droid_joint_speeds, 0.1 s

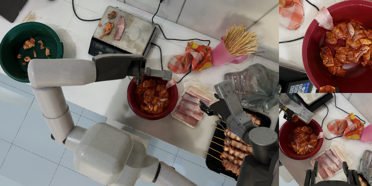R joints 11 123 25 -99 62 66 79, 343 -273 408, 39 35 -85, 73 -68 6, 55. L joints -139 13 130 -101 -108 57 -25, 373 26 150, 6 -3 -100, -96 -28 -5, 36. Camera 190 -41 1078, 11 4 -99, 38 -93 0

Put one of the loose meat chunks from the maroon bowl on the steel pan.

[0.00, 0.00, 0.00, 0.00, 0.00, 0.00, 0.00, 0.21, 0.13, 0.00, 0.15, 0.39, 0.12, 0.00, -0.14, 0.53]
